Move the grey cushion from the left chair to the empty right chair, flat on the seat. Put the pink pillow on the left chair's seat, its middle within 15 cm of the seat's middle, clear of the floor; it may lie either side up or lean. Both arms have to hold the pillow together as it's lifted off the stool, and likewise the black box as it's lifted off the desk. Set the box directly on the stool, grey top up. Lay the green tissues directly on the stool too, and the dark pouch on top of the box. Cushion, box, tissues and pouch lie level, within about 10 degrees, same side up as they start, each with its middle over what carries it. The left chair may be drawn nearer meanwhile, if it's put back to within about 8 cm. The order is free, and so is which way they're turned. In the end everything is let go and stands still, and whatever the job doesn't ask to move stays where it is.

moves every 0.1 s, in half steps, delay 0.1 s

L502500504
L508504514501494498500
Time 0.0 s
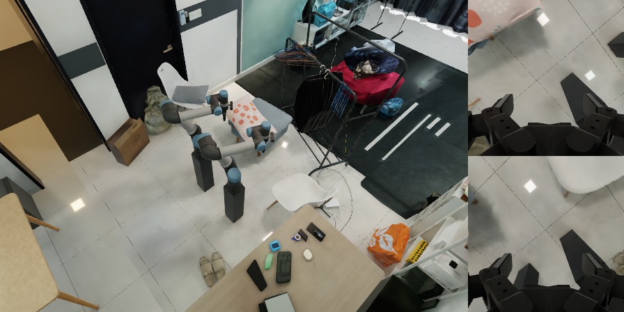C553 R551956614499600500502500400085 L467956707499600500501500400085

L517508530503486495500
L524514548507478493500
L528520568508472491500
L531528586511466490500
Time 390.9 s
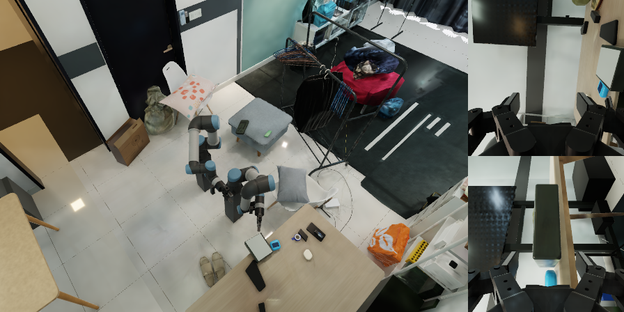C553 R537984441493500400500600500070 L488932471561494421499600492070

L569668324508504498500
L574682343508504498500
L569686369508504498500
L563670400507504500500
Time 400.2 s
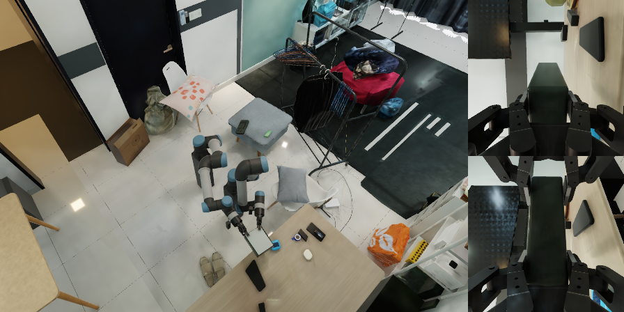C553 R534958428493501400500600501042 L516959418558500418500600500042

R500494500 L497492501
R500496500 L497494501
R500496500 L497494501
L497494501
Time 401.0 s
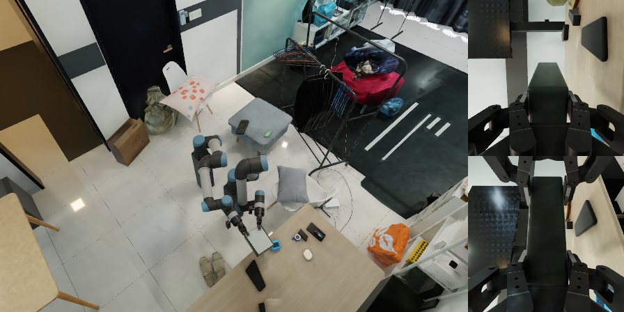C553 R534957428493500400500600500042 L515958418558500418500600500042

hold
L498498499500500500528
L498498499500502500528
L498498499500502500528
L500500500500500500520
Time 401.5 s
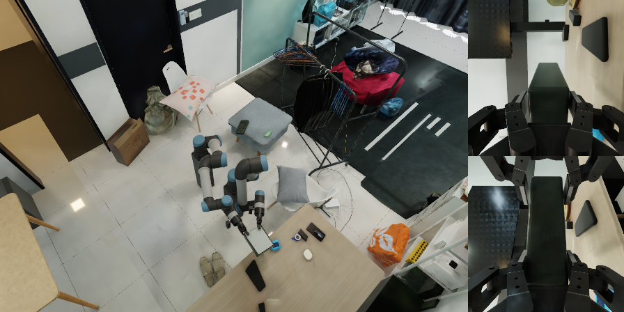C553 R534957428493500400500600500042 L515958418557500418500600500055

L502502501500500500509
L502504501
L500506500
hold
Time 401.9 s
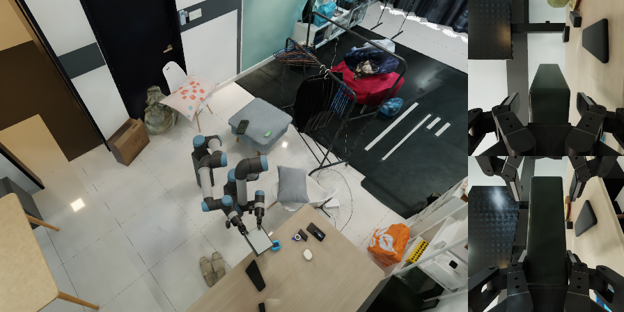C553 R534957428493500400500600500042 L515958417557500418500600500070

hold
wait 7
L496498502
L488496511
L475496524
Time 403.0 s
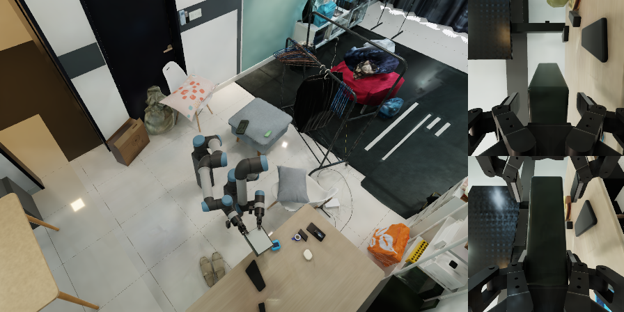C553 R534957428493500400500600500042 L515958418557500418500600500070

L462496537
L453496551
L450496561
L452500564
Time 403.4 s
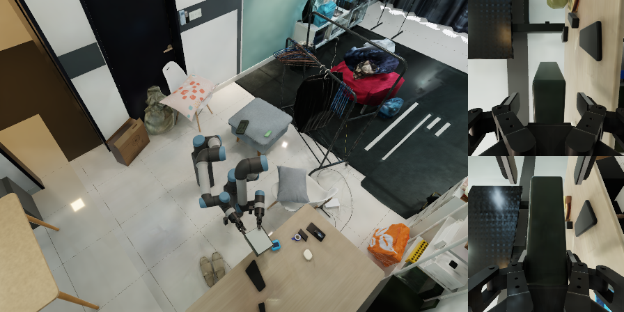C553 R534957428493500400500600500042 L510958426557500418500600500070

L459502557
L471502538
L483502515
L492500502
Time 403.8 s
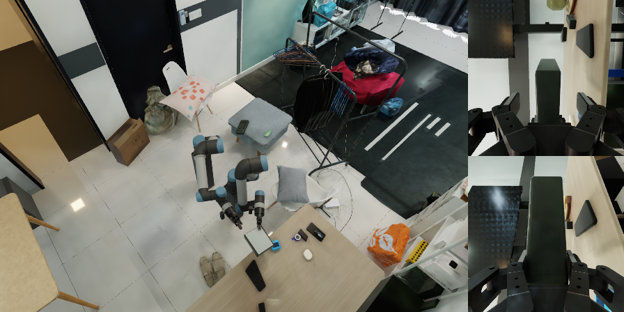C553 R534957428493500400500600500042 L504958435557500418500600500070

L495500497
L495500497
L495500497
L495502497
L495502497
L497502498
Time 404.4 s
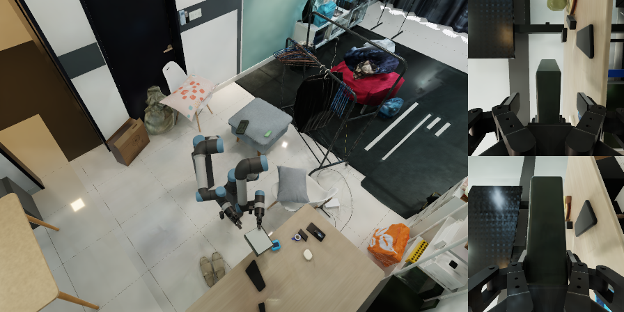C553 R534957428493500400500600500042 L503958435557500418500600500070

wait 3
L495492504
L483466520
L464428541
L446390570497500501500
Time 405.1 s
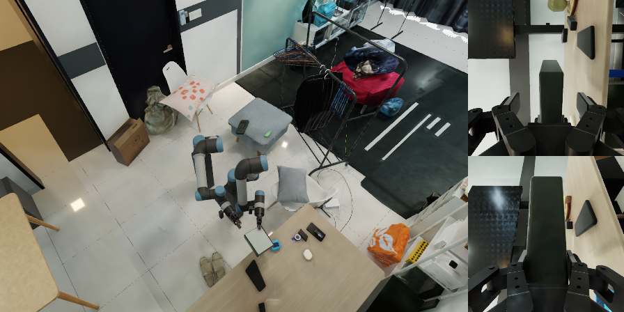C553 R534957428493500400500600500042 L501955437557500418500600500070

L432364596
L423352624496500502500
L421348647496502502500
L423356669
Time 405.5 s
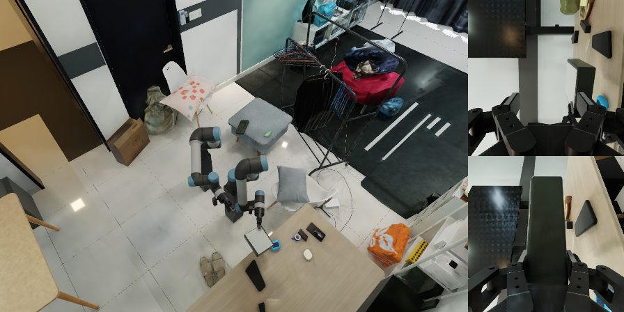C553 R534957428493500400500600500042 L488928458557499418499600498070

L428368684494502501500
L436392691
L446412690494502501500
L456438681
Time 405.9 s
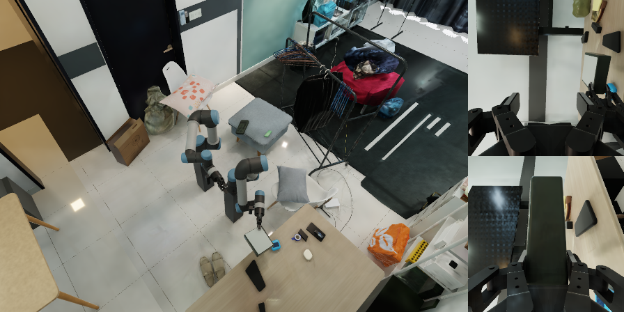C553 R534957428493500400500600500042 L477909487556498417499600496070

L467456664496502502500
L477474637
L486486605
L493496564499500502500
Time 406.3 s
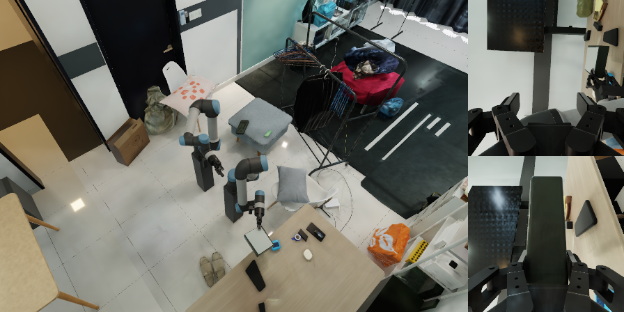C553 R534957428493500400500600500042 L471901515555497417498600494070

L498500529
L499502509
hold
hold
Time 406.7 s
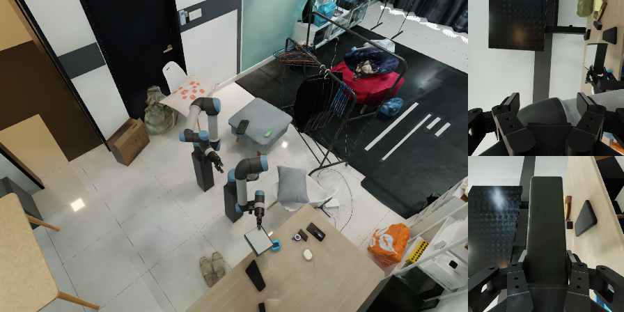C553 R534957428493500400500600500042 L470901521555497417497600494070

hold
L511502509500498500500
L539504527500492500500
L581508559498484499500
L622514592498474499500
L651520629500466500500
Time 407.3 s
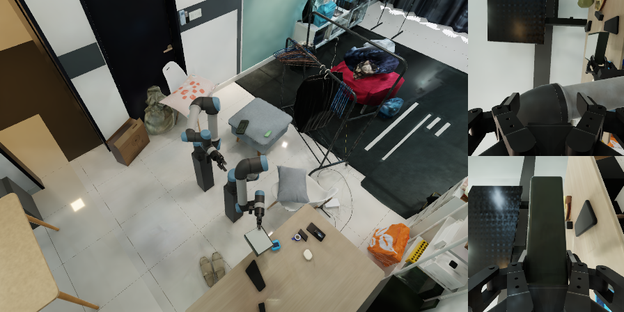C553 R534957428493500400500600500042 L479902527560496420498600494070

L668522661500458500500
L673526697500454500500
L668530725500450500500
L650532749500448500500
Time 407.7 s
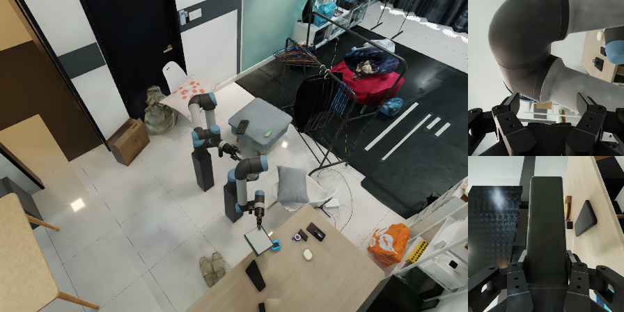C553 R534957428493500400500600500042 L508906557579496438500600493070

L629532764500446500500
L600534772498446499500
L572534768500448500500
L543534757500452500500
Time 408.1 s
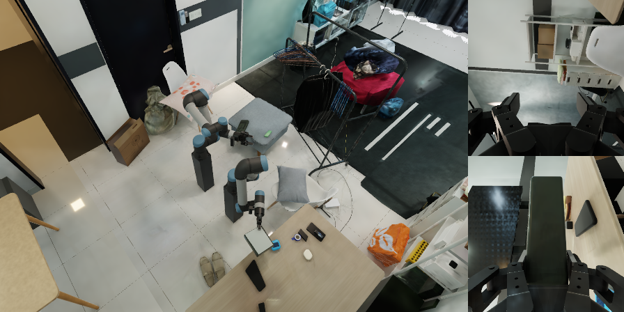C553 R534957428493500400500600500042 L532914609596496472502600493070

L521530736500456500500
L501528707500460500500
L490522669500466500500
L486516626500474500500
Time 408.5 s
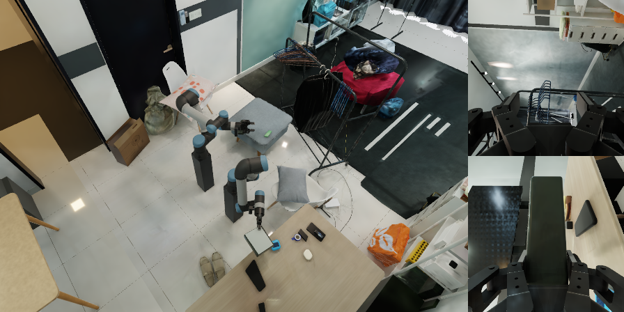C553 R534957428493500400500600500042 L534918644600496494503600494070

L490510579498484499500
L495504535498494499500
L498502511
hold
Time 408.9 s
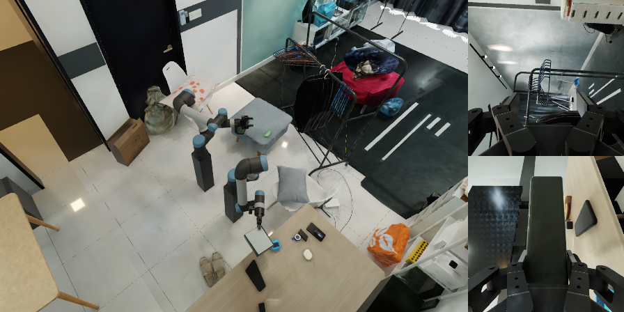C553 R534957428493500400500600500042 L532920657600496503504600494070

hold
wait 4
L501502506
L503508518502498504500
L505518541502494508500
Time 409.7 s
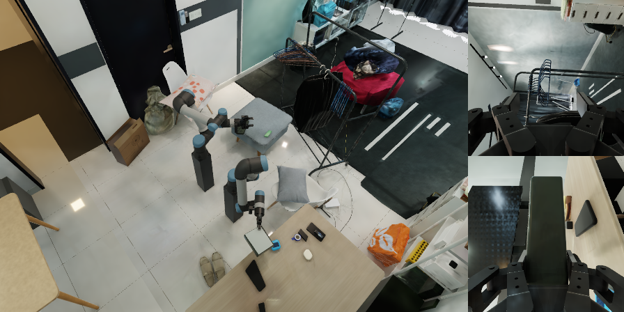C553 R534957428493500400500600500042 L532920658600496503504600494070

L506528565502490515500
L505536589499488521500
L500544609497486524500
L491554627492484528500
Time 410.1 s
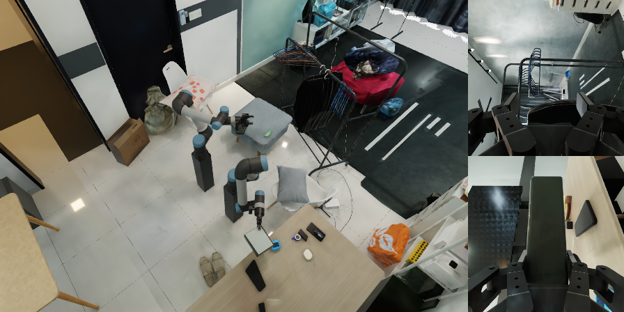C553 R534957428493500400500600500042 L533926671599506509494600495070

L478564640487482532500
L463570652482478536500
L445572657476476537500
L428574658470472536500
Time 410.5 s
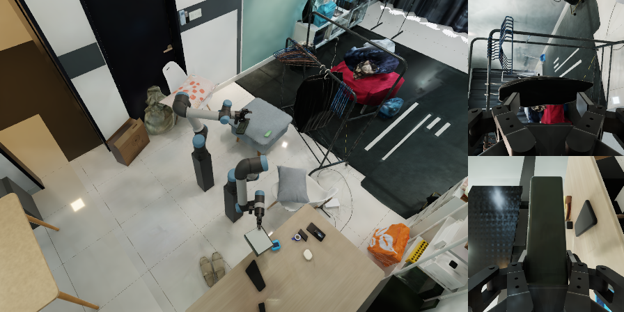C553 R534957428493500400500600500042 L528938696594528519475596484070

L410574654462470533500
L395570644457468530500
L383564632453468525500
L377556616451466521500
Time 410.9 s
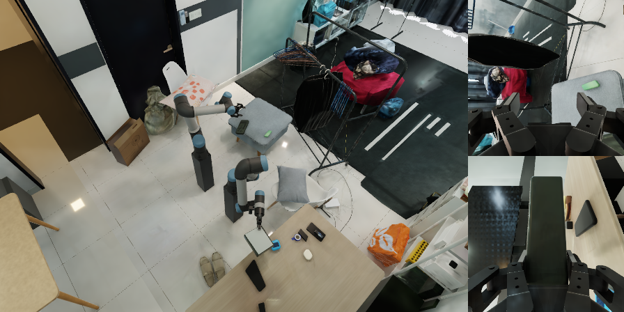C553 R534957428493500400500600500042 L511951723581552526462582457070

L376548599452466517500
L379538582455466512500
L389530567458470507500
L403522552462472504500
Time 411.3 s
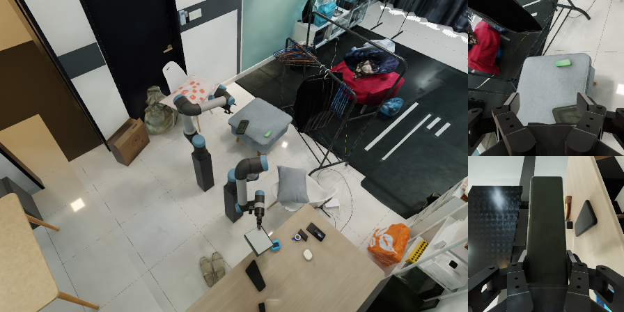C553 R534957428493500400500600500042 L489960740570567525467561428070

L420514540466476502500
L442508527476482501500
L466504516484490499500
L486502508494496498500
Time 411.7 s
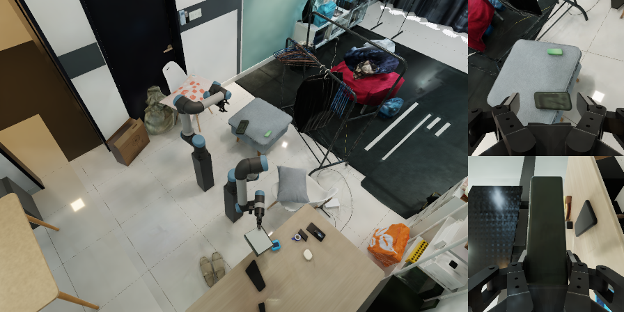C553 R534957428493500400500600500042 L475962747566572520478545414070

L496500502
hold
hold
hold
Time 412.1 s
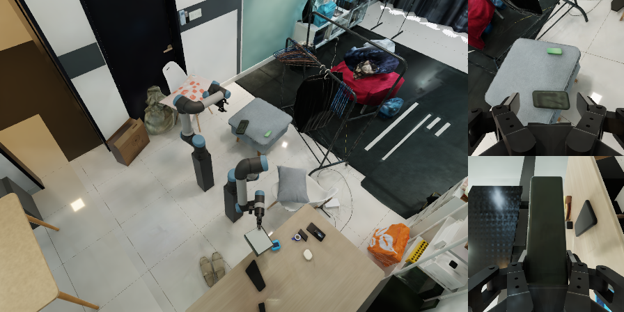C553 R534957428493500400500600500042 L474963747566572520479544412070

R516498508500496500490
R557496534500486500490
R614494575500470500490
R664490623500454500490
R691488666500444500490
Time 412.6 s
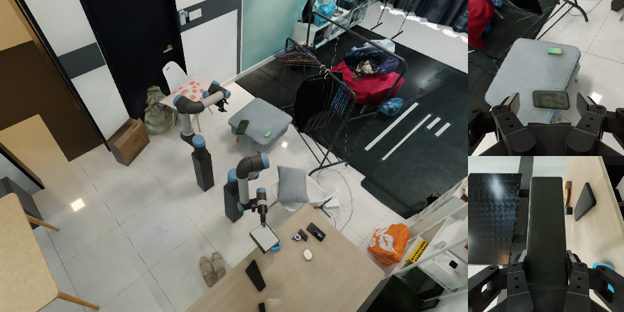C553 R547957436504501400500600501042 L474963748566572520479544412070

R695486704500436500490
R679488730500434500490
R650488742500434500490
R618488736500438500490
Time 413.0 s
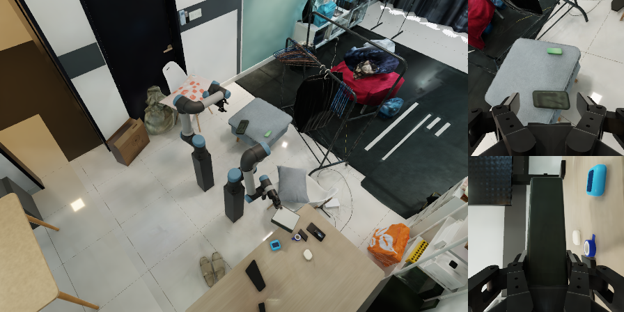C553 R580955472542501409499600501042 L474962748566572520479544412070

R583490713498446499490
R553492671498458499490
R527496610500472500490
R509496549500488500490
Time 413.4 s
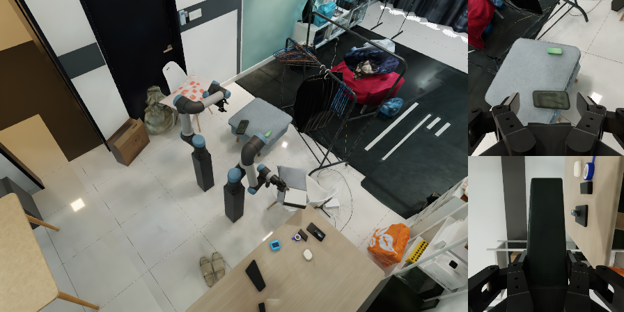C553 R595954508568501427499600501042 L474962748566572520479544412070

R501496513
R499498502
R499498502
hold
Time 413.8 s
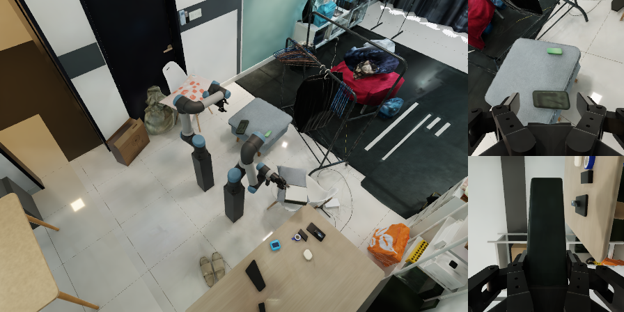C553 R596954512570501429499600501042 L474962748566572520479544412070

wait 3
R507500504500498500490
R525504513500494500490
R550508529500488500490
R579516548500480500490
R604524571500474500490
R625534598500468500490
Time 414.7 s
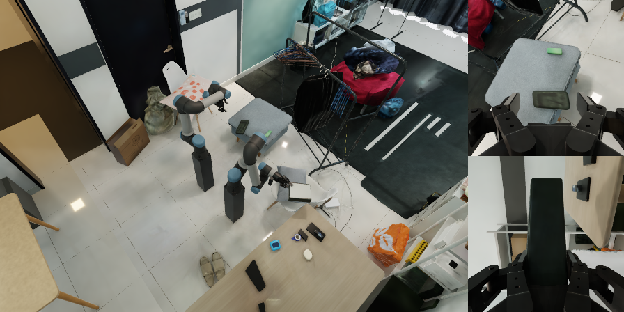C553 R605955518576501435499600500042 L474962748566572520479544412070

R639542631500464500490
R647554664500460500490
R648568700500456500490
R638582739500452500490
